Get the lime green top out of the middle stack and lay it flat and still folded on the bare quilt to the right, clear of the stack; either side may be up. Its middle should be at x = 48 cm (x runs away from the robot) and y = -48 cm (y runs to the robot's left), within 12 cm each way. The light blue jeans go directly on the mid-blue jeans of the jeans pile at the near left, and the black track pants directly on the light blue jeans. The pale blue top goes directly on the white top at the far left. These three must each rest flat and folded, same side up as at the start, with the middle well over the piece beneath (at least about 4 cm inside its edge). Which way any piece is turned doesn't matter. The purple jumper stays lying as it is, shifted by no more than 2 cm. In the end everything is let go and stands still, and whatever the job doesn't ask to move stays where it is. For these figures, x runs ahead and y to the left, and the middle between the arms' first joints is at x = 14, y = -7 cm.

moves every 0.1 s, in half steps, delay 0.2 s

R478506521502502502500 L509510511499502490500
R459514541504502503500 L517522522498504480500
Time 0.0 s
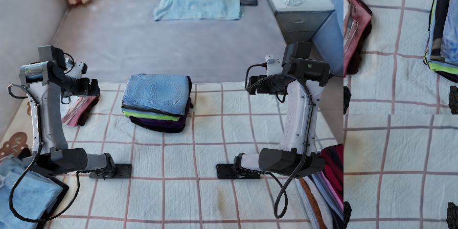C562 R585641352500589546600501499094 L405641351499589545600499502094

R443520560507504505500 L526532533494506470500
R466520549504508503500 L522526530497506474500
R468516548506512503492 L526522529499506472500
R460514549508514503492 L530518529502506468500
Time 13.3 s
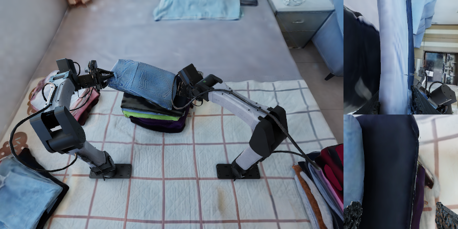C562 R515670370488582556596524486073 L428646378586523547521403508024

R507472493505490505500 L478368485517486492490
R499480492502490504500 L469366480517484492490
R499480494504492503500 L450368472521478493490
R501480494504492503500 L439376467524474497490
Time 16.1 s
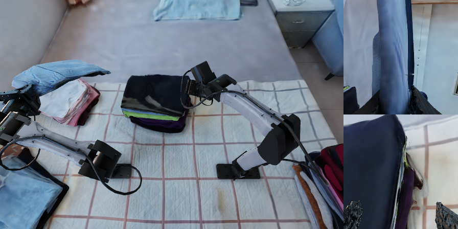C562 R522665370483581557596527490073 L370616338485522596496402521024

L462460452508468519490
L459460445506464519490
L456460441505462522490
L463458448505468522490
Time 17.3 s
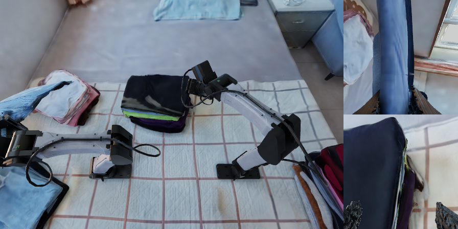C562 R522665371482579558595529490073 L355623310436526572480403517024

R472530532506488515500 L470446435496466535490
R471534526503488510500 L467444428492464535490
R472540518499490504500 L466444422491462537490
R477542513496490500500 L468442425491466537490
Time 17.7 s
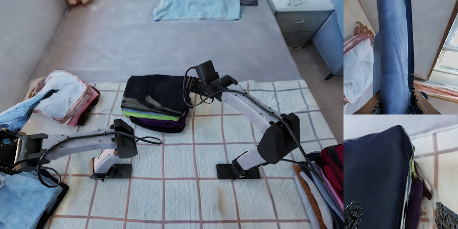C562 R520666375475576560592537491073 L352627300424528559474404513024

R483540510496492499500 L471444417487462540490
R487532506498492498500 L473442415485462540490
R489524505498494498500 L476438420485464540490
R491524505500494498500 L482440418483462538490
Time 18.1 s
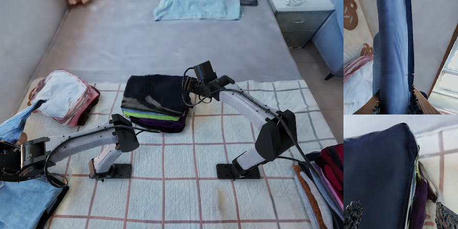C562 R519669377473576559592538493073 L350632288415530543471405508024

R491524505498494498500 L485442415481462539490
R491524505498494498500 L490440419479464539490
R492522503 L494444416477462539490
R496516500 L498448416475462539490
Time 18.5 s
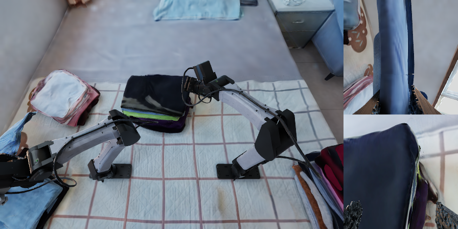C562 R518669377473576559592538493073 L350638277409531526468405502024

R498506498 L498446424472466538490
L503452431470472536490
L506458439468478536490
L511474440468482534490
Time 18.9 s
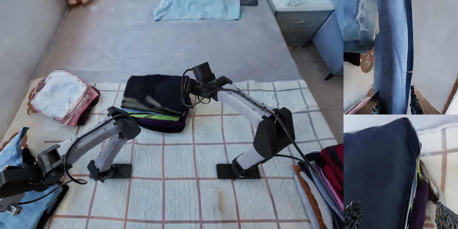C562 R517672377472577557593537495073 L352646267406533509467406496024

L504462453466488533490
L503466459465492529490
L507476459463492527490
L512498452463490523490
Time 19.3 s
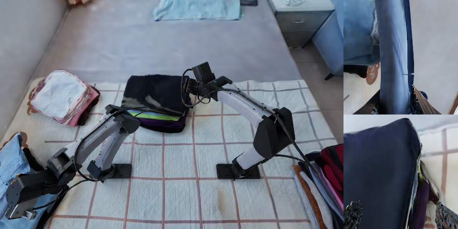C562 R517671377472577558593538495073 L356654261405531500469405493024

L508490453464490521490
L506496455462492517490
L507502457460494515490
L513524456461492511490
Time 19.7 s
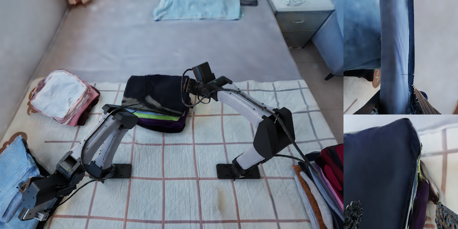C562 R517671377472577558593538495073 L359663259404528499472404494024

L509514459463492509490
L505516459463492507490
L503524459463492507490
L505534457466492504490
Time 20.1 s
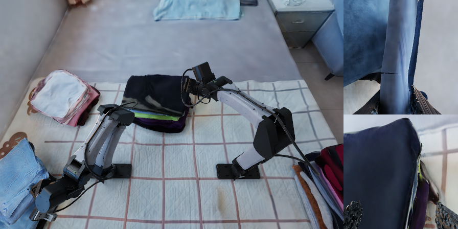C562 R517671377472577558593538495073 L361671258404528499472404497024

L503548459470490502490
L501552460470492500490
L499538460474490499490
L499516462476490499490
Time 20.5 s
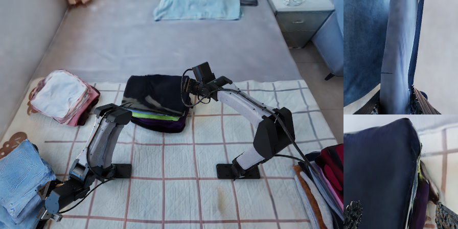C562 R517671377472577558593538495073 L363680257404527498473404503024

L500502466479488497509
L498502468483486496500
L498500468485486494521
L498498468485486494520
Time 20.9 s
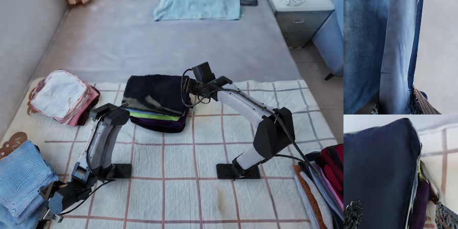C562 R517671377472577558593538495073 L362682257403525498475404508024

L504494469482488488526
L512490468480490482516
L525486461472490469517
L537482455467492460510
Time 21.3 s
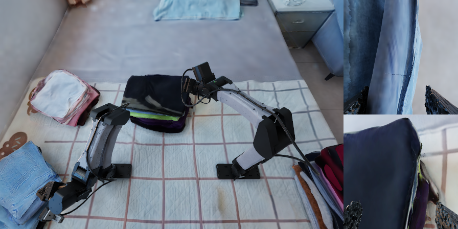C562 R517671377472577558593538495073 L363684256404528496471405508055

L546488452464494452515
L551502459467496446510
L545484470474498453514
L540470479483498462509
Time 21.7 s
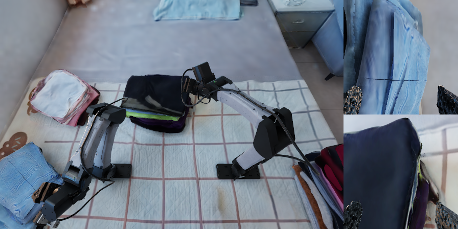C562 R517671377472577558593538495073 L367678251409540490459411520075

L532466482490496471505
L526468485495496476509
L521478489499496480509
L519478488500494484505
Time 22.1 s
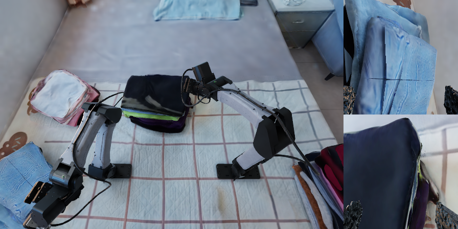C562 R517671377472577558593538495073 L371670249414549486449419528088

L516482484498494486500
L514486482498494486500
L512490482498494486500
L512490480498494486500
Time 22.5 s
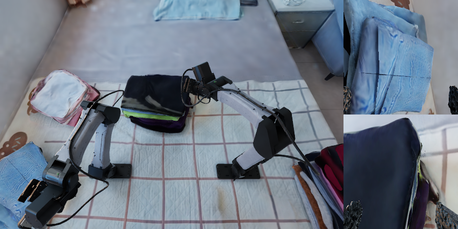C562 R517671377472577558593538495073 L372665250415551487447420528093

L512490480497494488500
L511490478497494488500
L511492478497494488500
L509496479497494488500
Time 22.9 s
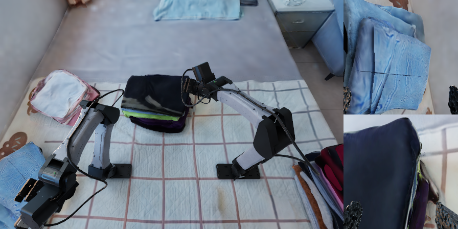C562 R517672377472577557593537495073 L372662250416552487447420527093

L509500479495494489500
L509504479495494489500
L509506479495494489500
L509506479495494489500
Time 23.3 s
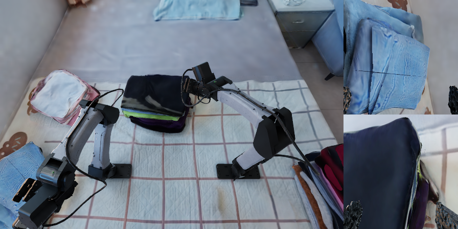C562 R517672377472577557593537495073 L372660250416552487446420527093

L509506479495494489500
L508504481495496491500
L506504485497498492500
L505504491
L504502498
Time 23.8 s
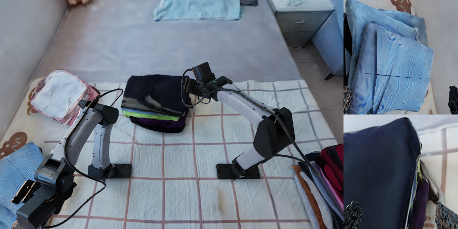C562 R517672377472577557593537495073 L373660248418555485443422527093

hold
hold
hold
hold
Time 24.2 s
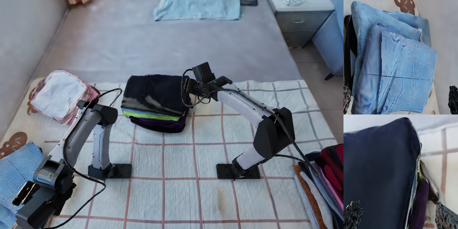C562 R517672377472577557593537495073 L373661247419557484441424527093

L488502503489510495500
L479508509478520487500
L471514510469530482500
L468514504461532479500
L467514494457532481500
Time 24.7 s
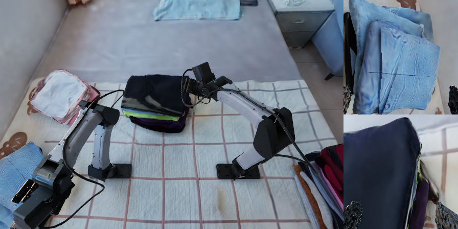C562 R517672377472577557593537495073 L372662249420559488440427534093

L465514492455532481500
L465512492454530484500
L463510493452532486500
L459508495450530488500
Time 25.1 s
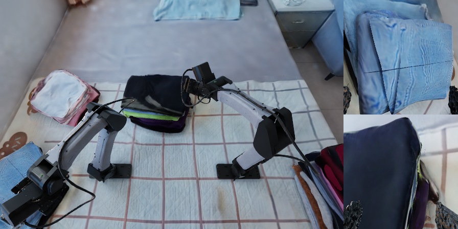C562 R517672377472577557593537495073 L367666253426566493442441556093

L457510495450530488500
L456510500450530490500
L456510500451530492500
L454510504449530494500
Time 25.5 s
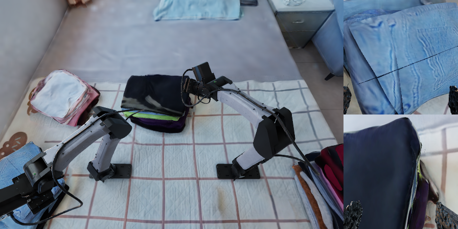C562 R517672377472577557593537495073 L362668256430571494452459577093

L453510508449530496500
L451510512449530498500
L451512514452528500500
L452514520452528500500
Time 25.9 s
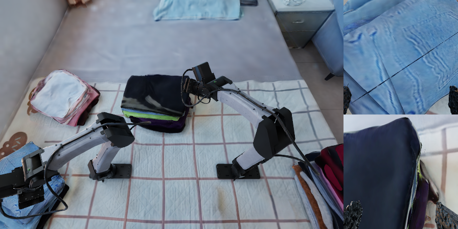C562 R517672377472577557593537495073 L356668260431572492468480593093

L453514524452526502500
L453510530452526504500
L454508532453526508500
L456504538453526510500
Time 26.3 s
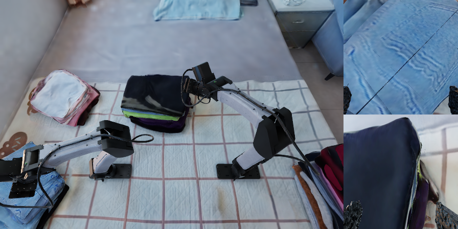C562 R517672377472577557593537495073 L350669267431571491488501599094

L457502542453526512500
L460496549452526516500
L462494551454524518500
L469496558454524520500
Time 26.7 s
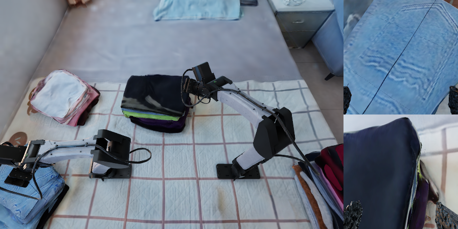C562 R517672377472577557593537495073 L344670276428569490508522597094

L473496560456522522500
L483508555458520519500
L488518546460518517500
L497540521468508506500
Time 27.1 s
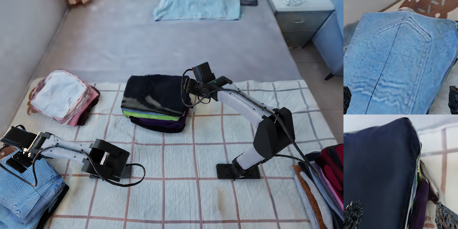C562 R517672377472577557593537495073 L341669289422562491525543587094

L502554502475500497500
L505558489483494494500
L506556487487494494500
L507550489491496495500
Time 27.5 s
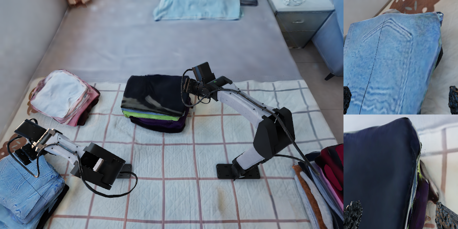C562 R517672377472577557593537495073 L342676293423563488533556576094

L503532494494496499500
L501528496496496500500
L501528496496496500500
L503532496
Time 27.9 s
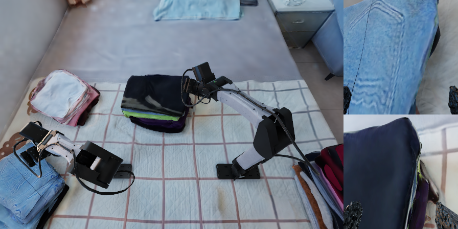C562 R517672377472577557593537495073 L344681292426566485536557574094

L503532496496496499500
L503528496
L501526496496496500500
L503528494496496500500
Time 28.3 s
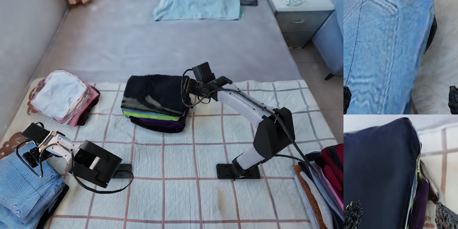C562 R517672377472577557593537495073 L344684292428568485538557573094

L501522496
L500518496
L500512496497496504500
L500512496499496504500
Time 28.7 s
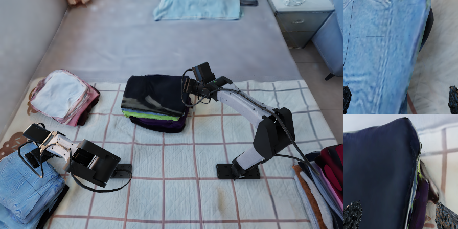C562 R517672377472577557593537495073 L345687291429569484539557573094

L500512496499496504500
L500512496499496504500
L500510498
L498504500
hold
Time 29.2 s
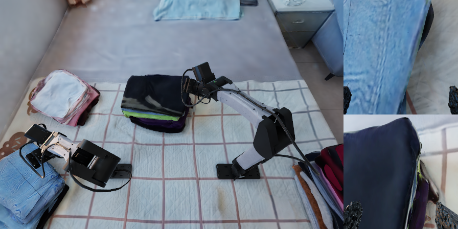C562 R517672377472577557593537495073 L345688291429569483538558572094

hold
hold
hold
hold
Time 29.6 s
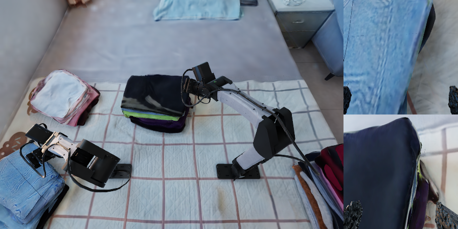C562 R517672377472577557593537495073 L345688291428567482537559572094

L494502483
L486502466
L478500456
L475498461500506498500
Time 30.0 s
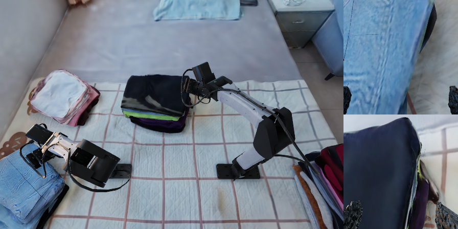C562 R517672377472577557593537495073 L344688290428567481535558573094

L474494473502512498500
L475490475500512500500
L471480465499508504500
L468474468499508506500
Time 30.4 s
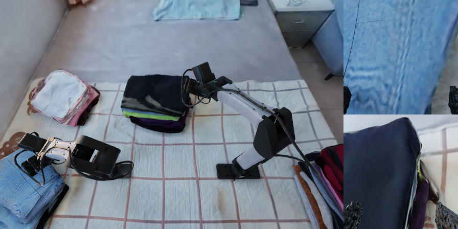C562 R517672377472577557593537495073 L342690282431570480536556574094

L465470458497506508500
L462466452495502509500
L459462449495500509500
L459458447495498509500
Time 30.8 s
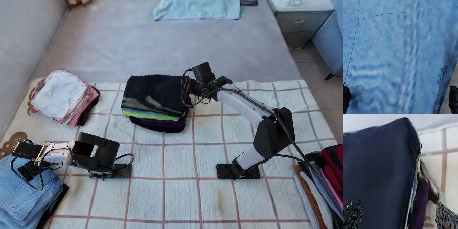C562 R517672377472577557593537495073 L341690279431571484540555574094

L457456447495498511500
L457454447496498513500
L471448477496500515500
L484442504496498515500
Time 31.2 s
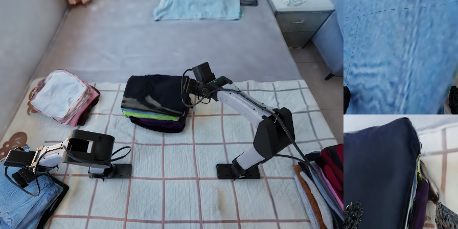C562 R517672377472577557593537495073 L338690273433572485541554574094

L493406527496498515500
L501372536496498515500
L506344533500498512500
L509332523501494512500
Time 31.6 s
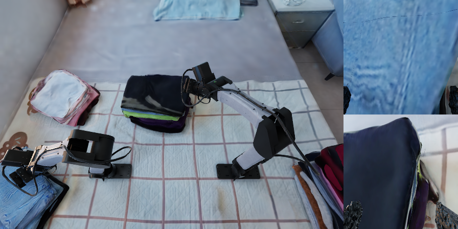C562 R517672377472577557593537495073 L338687274432572484541556572094

L515384510500494504500
L526452501501494494500
L529500492499496488500
L523502493499498490500
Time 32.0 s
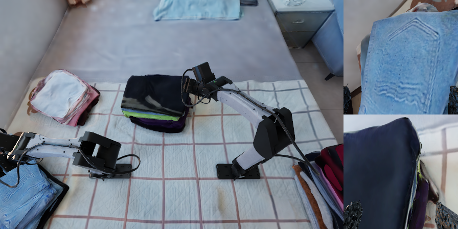C562 R517672377472577557593537495073 L335663279425564484535559573094

L516494496
L512490499
L508486499
L502482500
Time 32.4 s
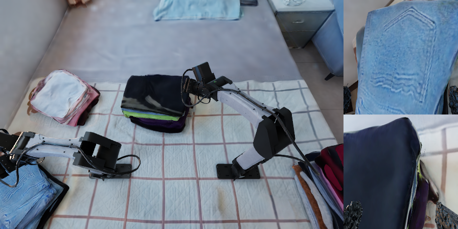C562 R517672377472577557593537495073 L338666279429568482537558572094

L498482500
L496488502
L498494502
hold
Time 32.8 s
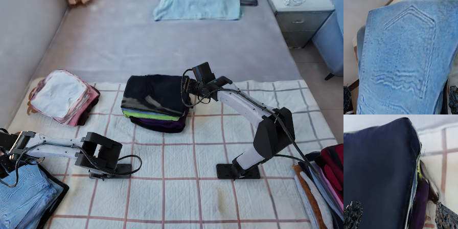C562 R517672377472577557593537495073 L339664278429568482537558573094

hold
L497500506502502500500
L495506525505510495500
L493514553513520488500
L493528590520532479500
L495544624526544468500
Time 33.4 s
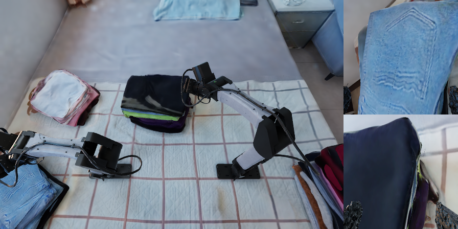C562 R517672377472577557593537495073 L338663279428568483537558572094

L509556654533554458500
L528560676538560449500
L552560693543564440500
L580560704544566430500
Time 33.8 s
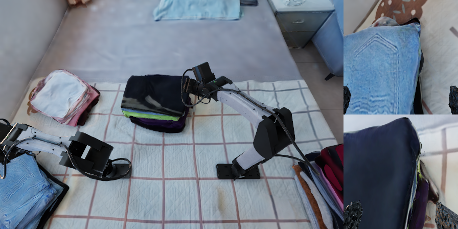C562 R517672377472577557593537495073 L337666297436577505558545568094

L611556708544566420500
L638548704543566410500
L665538693538564403500
L683528677533560397500
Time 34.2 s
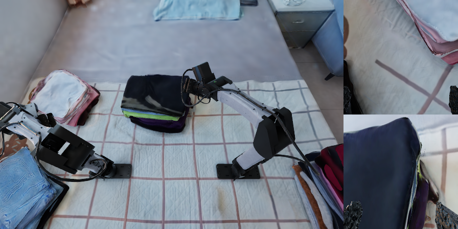C562 R517672377472577557593537495073 L347673333473588540589507544094

L699516656527556392500
L706504635520550389500
L706490613512544386500
L699482594504538387500
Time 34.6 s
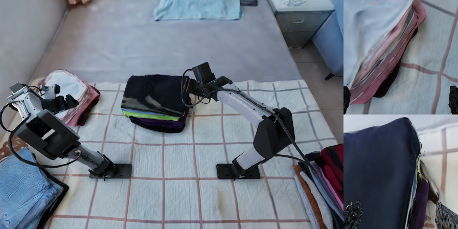C562 R517672377472577557593537495073 L367676358519583552593469517094

L685474578497532392500
L671470561491526396500
L651468548486520405500
L630470536483516413500
